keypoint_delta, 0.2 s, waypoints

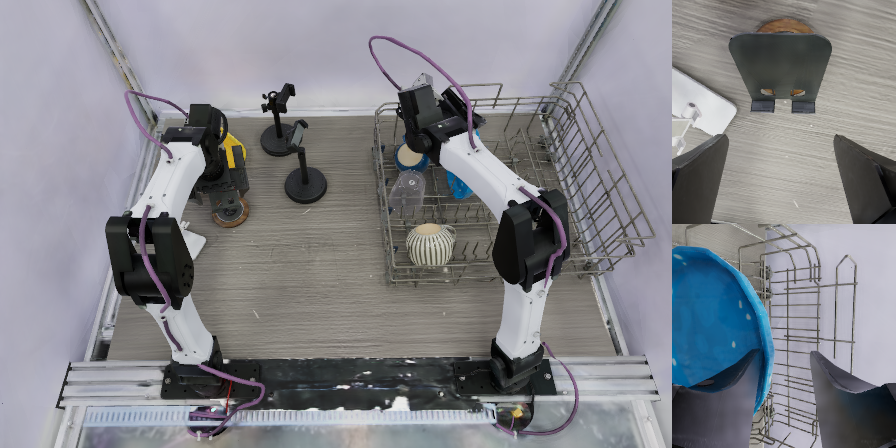R 288 728 662, 62 37 69, 49 -87 3, 40. L -279 836 559, -12 93 34, 97 4 23, 86. Camera 968, -1 87 50, 100 1 0

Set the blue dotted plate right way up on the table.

R505516508509498493501505496 L500485498504495512496499504
